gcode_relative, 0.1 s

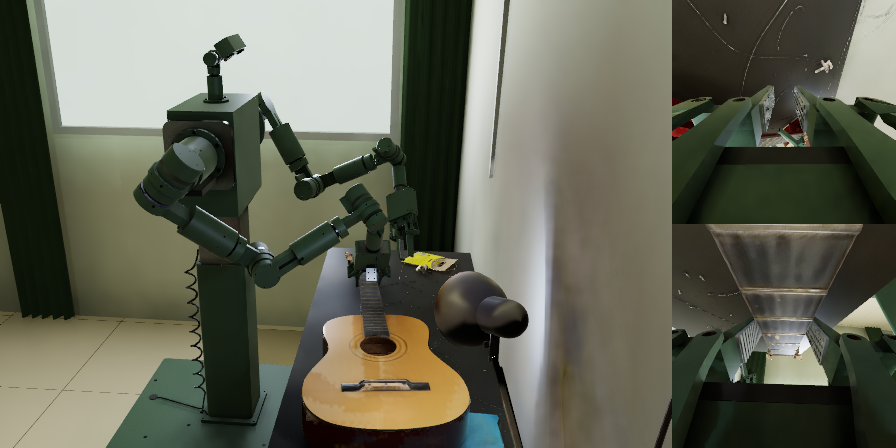R 431 -50 85, -9 64 -76, -99 -14 0, 51. L 540 128 104, 11 -70 -70, 78 -38 50, 25. Camera 522 -1773 891, -10 93 -34, 99 11 0

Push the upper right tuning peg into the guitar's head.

T1 G91 G1 X0.0 Y0.0 Z0.0 A0.0 B0.0 C0.0 S44.3
T2 G91 G1 X14.3 Y-13.9 Z-3.2 A0.8 B1.4 C6.6 S27.7
